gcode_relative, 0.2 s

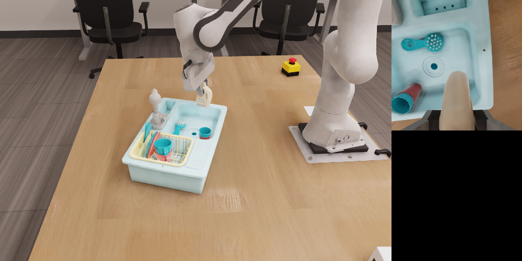R 455 -74 196, -22 14 -96, -46 -89 -2, 28. Camera 558 884 742, -6 -79 -61, -100 7 1

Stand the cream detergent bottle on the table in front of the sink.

G91 G1 X-0.4 Y-0.4 Z0.0 A-0.1 B0.1 C0.0 S23.8
